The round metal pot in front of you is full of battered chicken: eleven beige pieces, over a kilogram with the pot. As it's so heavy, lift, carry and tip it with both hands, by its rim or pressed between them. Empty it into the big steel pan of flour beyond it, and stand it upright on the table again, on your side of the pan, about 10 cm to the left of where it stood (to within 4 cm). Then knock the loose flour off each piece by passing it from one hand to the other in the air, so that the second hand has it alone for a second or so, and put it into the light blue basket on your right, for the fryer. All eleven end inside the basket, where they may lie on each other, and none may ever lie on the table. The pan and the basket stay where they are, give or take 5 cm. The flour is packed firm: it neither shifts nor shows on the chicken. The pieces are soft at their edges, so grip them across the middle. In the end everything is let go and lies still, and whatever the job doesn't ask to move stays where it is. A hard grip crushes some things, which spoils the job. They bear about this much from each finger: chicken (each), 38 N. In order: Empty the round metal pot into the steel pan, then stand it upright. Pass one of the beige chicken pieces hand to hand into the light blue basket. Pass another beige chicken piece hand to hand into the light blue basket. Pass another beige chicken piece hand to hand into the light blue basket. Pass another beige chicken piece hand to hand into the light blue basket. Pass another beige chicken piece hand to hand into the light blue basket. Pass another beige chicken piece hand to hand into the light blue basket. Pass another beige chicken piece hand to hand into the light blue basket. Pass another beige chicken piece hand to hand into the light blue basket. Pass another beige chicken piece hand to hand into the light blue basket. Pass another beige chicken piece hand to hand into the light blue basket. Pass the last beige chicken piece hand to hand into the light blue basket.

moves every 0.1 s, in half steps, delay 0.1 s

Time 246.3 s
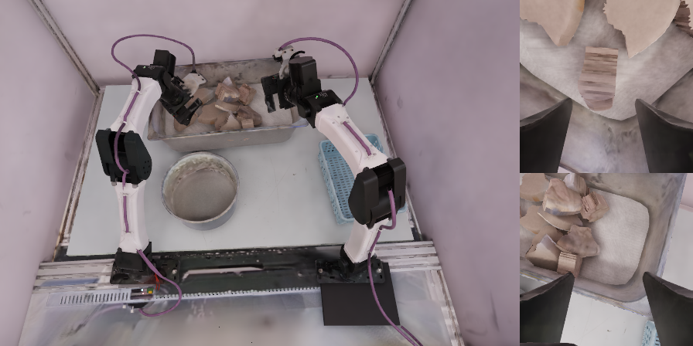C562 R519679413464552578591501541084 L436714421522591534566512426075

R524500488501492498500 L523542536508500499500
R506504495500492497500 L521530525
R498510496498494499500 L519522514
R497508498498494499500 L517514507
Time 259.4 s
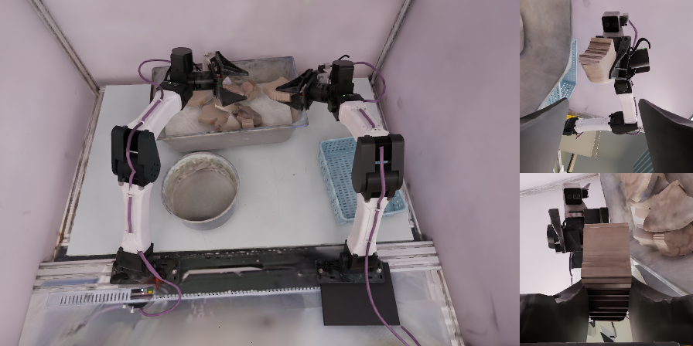C562 R519682417414528543520596478036 L492677421595518524513403518084

R567508445510486441490 L447502474539508545500
R571508443509486440490 L445510480539506545500
R573504439510488441490 L444514485538504547500
R575500433510486441490 L445522487538504547500
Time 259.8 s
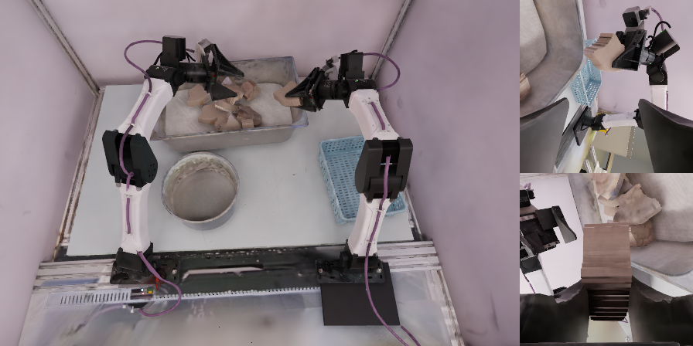C562 R528684412422547541545588485036 L487673418592530525531405497084

R576496432510488441490 L447526491538504547500
R577492430513488441490 L449528495539504548500
R578492433513488441490 L448528500540504546500
R577492430512488442490 L449528505542504548500
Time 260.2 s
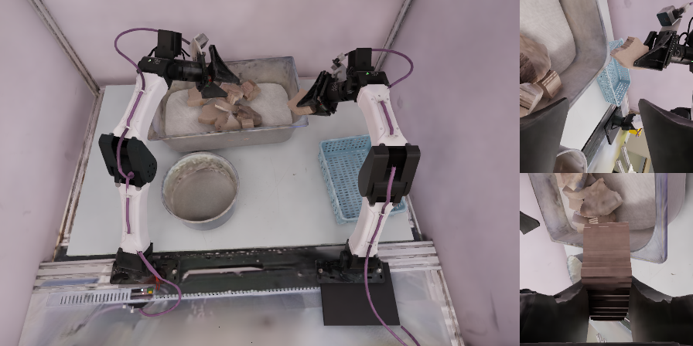C562 R538685405436565541568573492036 L481674416585543530550416480084

R579494431512488442490 L451524509543506546500
R580498430511488444490 L454526516546506546500
R580504427508490444490 L459530520546506546500
R579510424504490446490 L462538522546506546500
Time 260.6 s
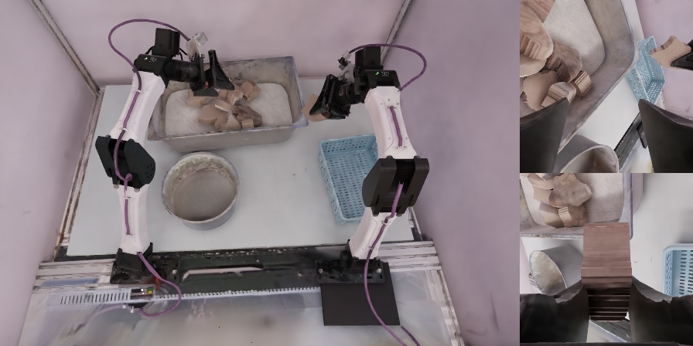C562 R547683398452576545585553502036 L476678417576553537564433464084

R580512427504492446490 L467546528545506547500
R579514428505492449490 L469554539548506547500
R577512430505492449490 L477558545549508545500
R576510429505492449490 L481562548549508545500
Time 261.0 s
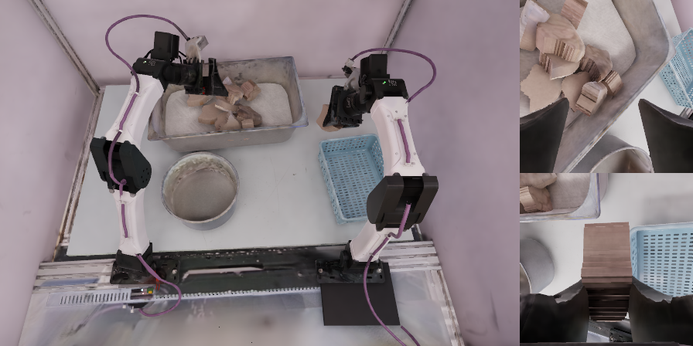C562 R558685387472583547596528508036 L470685419564561547576458451084

R575506433506492450490 L480558555552508545500
R575508433505492452490 L483554562553508543500
R574506438507494453490 L482554566554508544500
R575506441508494451490 L486550564550506541500
